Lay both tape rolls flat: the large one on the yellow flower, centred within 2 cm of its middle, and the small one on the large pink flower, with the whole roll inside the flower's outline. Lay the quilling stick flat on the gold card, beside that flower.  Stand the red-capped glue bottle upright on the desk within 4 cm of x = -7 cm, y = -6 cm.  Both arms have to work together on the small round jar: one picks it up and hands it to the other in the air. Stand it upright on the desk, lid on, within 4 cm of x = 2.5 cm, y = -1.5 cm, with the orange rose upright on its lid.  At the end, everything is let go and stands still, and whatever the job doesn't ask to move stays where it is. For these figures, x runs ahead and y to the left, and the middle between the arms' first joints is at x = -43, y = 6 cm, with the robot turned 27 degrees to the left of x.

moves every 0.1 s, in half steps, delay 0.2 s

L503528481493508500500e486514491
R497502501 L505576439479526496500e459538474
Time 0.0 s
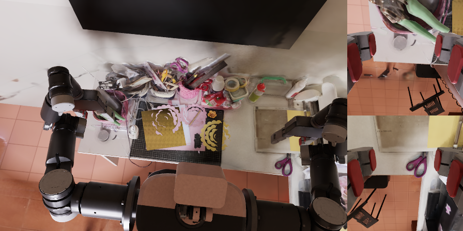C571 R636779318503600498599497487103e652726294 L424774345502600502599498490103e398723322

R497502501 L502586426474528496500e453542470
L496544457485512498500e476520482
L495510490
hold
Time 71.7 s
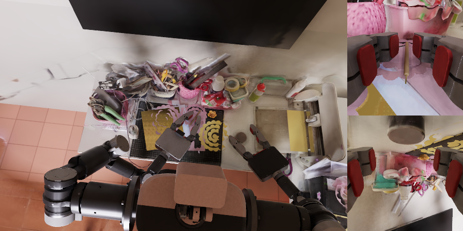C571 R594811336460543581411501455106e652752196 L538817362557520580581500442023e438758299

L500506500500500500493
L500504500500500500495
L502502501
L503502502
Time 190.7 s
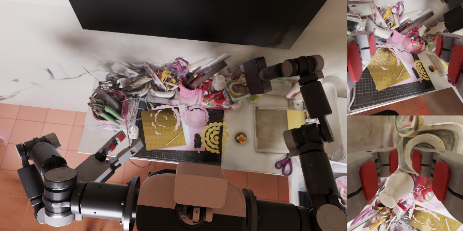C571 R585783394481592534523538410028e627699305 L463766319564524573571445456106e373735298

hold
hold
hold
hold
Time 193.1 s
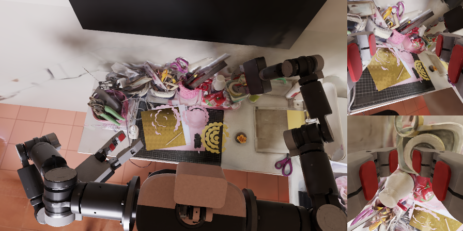C571 R585783394481592534523538410035e627699305 L463766319564524573571445456106e373735298

R500500500500500500505
hold
hold
R500500500500500500505
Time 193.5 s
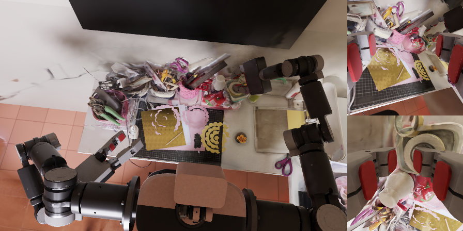C571 R585783394481592534523538410027e627699305 L463766319564524573571445456106e373735298

hold
hold
R500500500500500500507
hold
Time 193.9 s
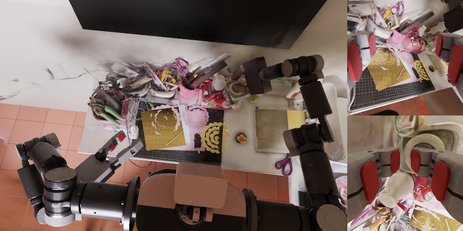C571 R585783394481592534523538410035e627699305 L463766319564524573571445456106e373735298

hold
R500500500500500500509
hold
hold
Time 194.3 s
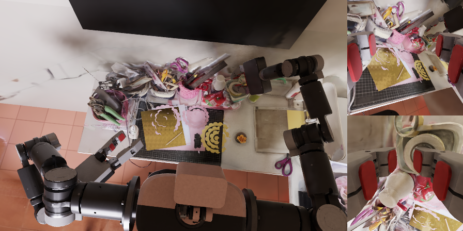C571 R585783394481592534523538410033e627699305 L463766319564524573571445456106e373735298

R500502500500500500508
hold
hold
R500500500500500500505
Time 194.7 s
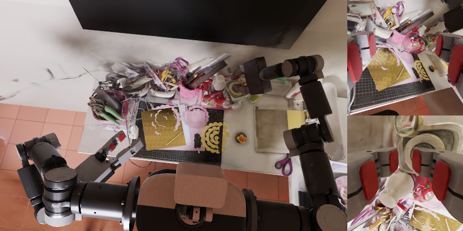C571 R585783394481592534523538410031e627699305 L463766319564524573571445456106e373735298

R503502499502504494500
R506506502502506489500
R502504501502502494500
R500504500
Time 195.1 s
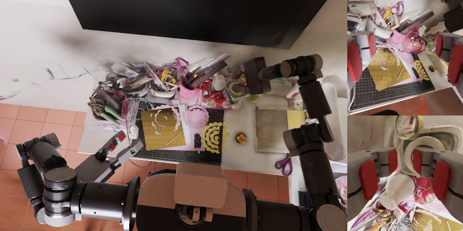C571 R586784395486592536522538410035e627699306 L463766319564524573571445456106e373735298

R500508500501500498505
R499508502
R499506502499500497500
R498506499
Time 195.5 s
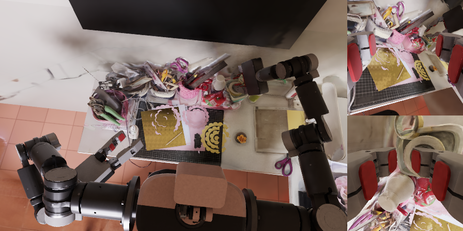C571 R585784395487592537523539411033e626699306 L463766319564524573571445456106e373735298

R498506499
R500506500
R500506500
R500506500
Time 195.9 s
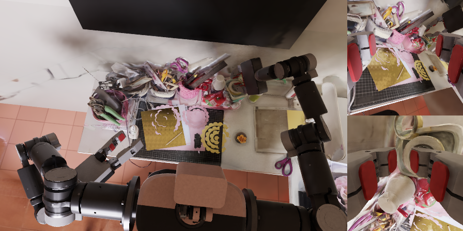C571 R585785396488592537523539411031e625699306 L463766319564524573571445456106e373735298

R500506500
R501504498
R499506497
R500504500
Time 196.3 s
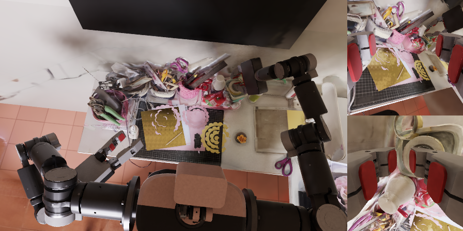C571 R585785396488592537523539411030e625699306 L463766319564524573571445456106e373735298

R499506497
R501504498
R500504500
hold
